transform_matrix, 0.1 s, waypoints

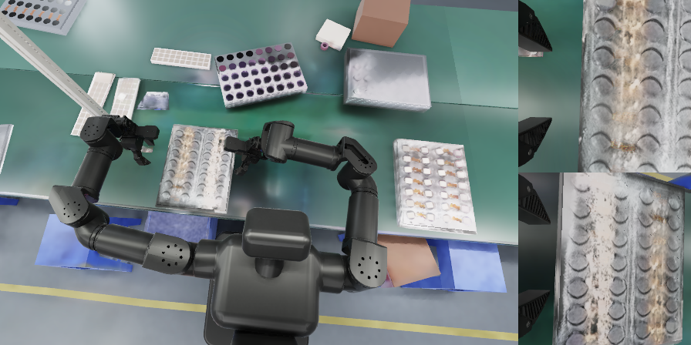R 399 149 131, -1 44 -90, 100 2 -1, 80. L 407 537 135, -1 -4 -100, -100 -2 1, 79. Camera 24 34 1177, 31 1 -95, 8 -100 1
right matrix: -0.013 1.000 -0.015 0.399 0.900 0.018 0.435 0.149 0.435 -0.007 -0.900 0.131; gripper: 0.080
left matrix: 0.020 -1.000 -0.007 0.407 -0.999 -0.019 -0.039 0.537 0.039 0.007 -0.999 0.135; gripper: 0.079

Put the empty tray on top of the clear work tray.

right matrix: -0.021 1.000 -0.013 0.398 0.901 0.025 0.433 0.149 0.433 -0.003 -0.902 0.140; gripper: 0.107
left matrix: 0.021 -1.000 -0.001 0.407 -0.999 -0.020 -0.030 0.538 0.030 0.002 -1.000 0.142; gripper: 0.108
